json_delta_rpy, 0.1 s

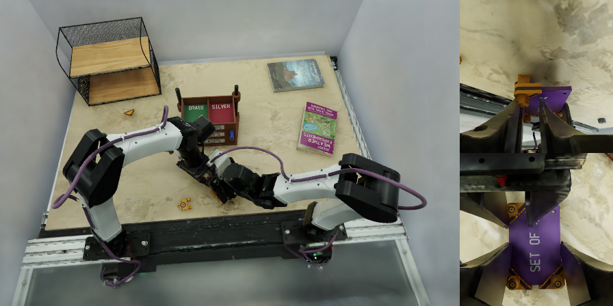R 170 -25 52, 54 57 -62, 72 -69 -1, 60. L 184 16 55, -13 -14 -98, 72 -69 1, 24. Camera -166 -35 902, 47 -3 -88, -8 -100 -1

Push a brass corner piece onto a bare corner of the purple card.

{"right": {"position": {"x": -3.9, "y": 4.7, "z": 0.6}, "rotation": {"roll": -0.3, "pitch": -0.1, "yaw": 2.5}, "grip": 0.21}, "left": {"position": {"x": 4.3, "y": 5.7, "z": 12.3}, "rotation": {"roll": 0.1, "pitch": -0.3, "yaw": -0.1}}}
